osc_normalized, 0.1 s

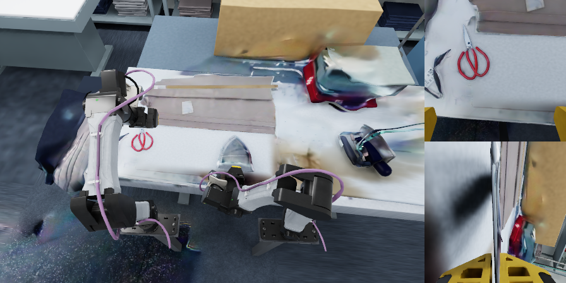R 207 -58 72, 93 -12 -34, 35 3 94, 2. L 286 285 271, 46 0 -89, 0 -100 0, 92. Camera -164 12 926, 50 3 -87, 5 -100 0

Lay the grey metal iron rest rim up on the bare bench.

[0.003, -0.001, -0.002, 0.000, 0.000, 0.000, 1.00, 0.000, 0.000, 0.000, 0.000, 0.000, 0.000, -1.00]
